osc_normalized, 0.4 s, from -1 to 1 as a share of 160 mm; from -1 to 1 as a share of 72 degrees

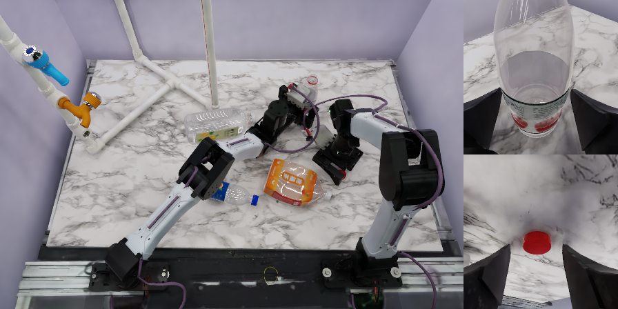R 292 -303 16, -1 0 -100, 72 -70 0, 62. L 541 -218 48, 72 -69 0, -69 -72 2, 84. Camera -168 40 957, 49 -1 -87, -1 -100 0

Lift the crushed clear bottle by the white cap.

[-0.107, 0.112, 0.245, 0.150, -0.056, 0.113, -0.34, -0.173, 0.166, 0.065, -0.007, -0.006, 0.005, -1.00]
